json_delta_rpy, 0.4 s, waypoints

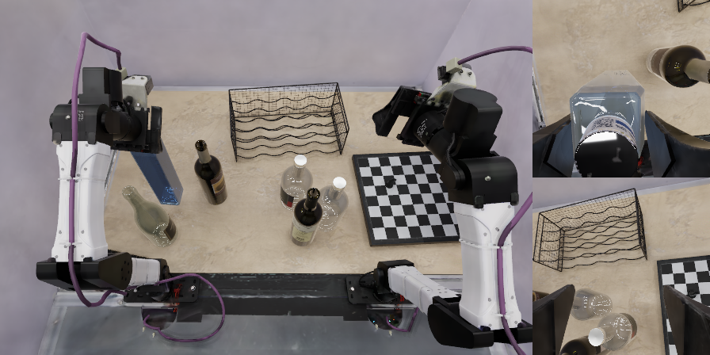R 279 -259 410, 91 14 -38, 3 -96 -28, 88. L 272 300 321, 56 -5 -83, -9 -100 -1, 60. Camera -161 16 949, 48 0 -88, 0 -100 0

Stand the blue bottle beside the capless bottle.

{"right": {"position": {"x": 0.0, "y": 0.0, "z": 0.2}, "rotation": {"roll": 0.0, "pitch": -0.1, "yaw": 0.0}}, "left": {"position": {"x": 23.3, "y": 74.2, "z": 19.7}, "rotation": {"roll": -0.4, "pitch": -7.2, "yaw": 14.6}, "grip": 0.21}}
